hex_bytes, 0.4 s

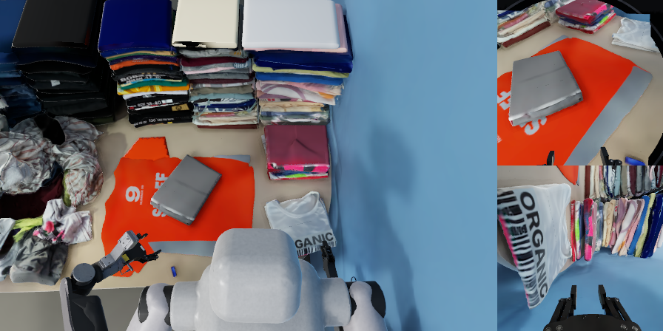R 271 1125 226, -11 23 97, -2 -97 23, 31. L -337 1158 242, 50 68 53, 67 9 -74, 70. Camera 1252, 1 90 43, 100 -1 0

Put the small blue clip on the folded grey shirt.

8008008008008008008B7661C619074A37ECA3D000
